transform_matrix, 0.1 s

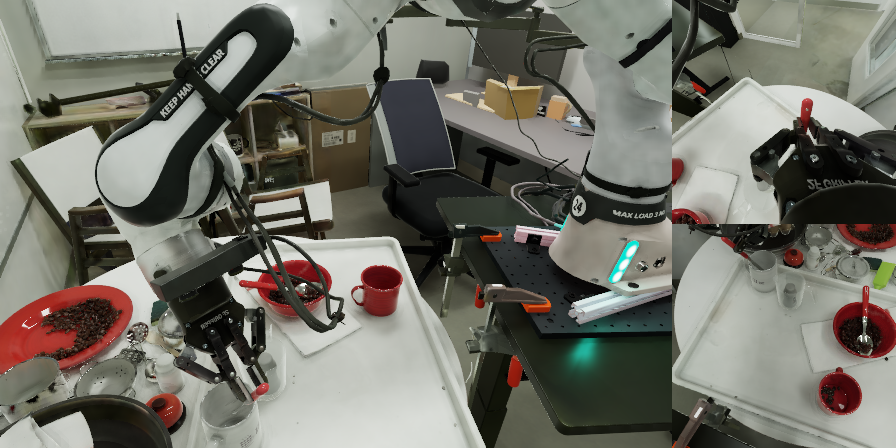R 565 218 179, -49 49 -72, 73 69 -4, 15. Camera 469 560 626, -3 -86 -51, -100 4 0
matrix: -0.478 0.727 -0.492 0.565 0.543 0.686 0.485 0.218 0.690 -0.035 -0.723 0.179; gripper: 0.015

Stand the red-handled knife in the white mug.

matrix: -0.477 0.733 -0.485 0.576 0.518 0.680 0.518 0.225 0.710 -0.003 -0.704 0.164; gripper: 0.000
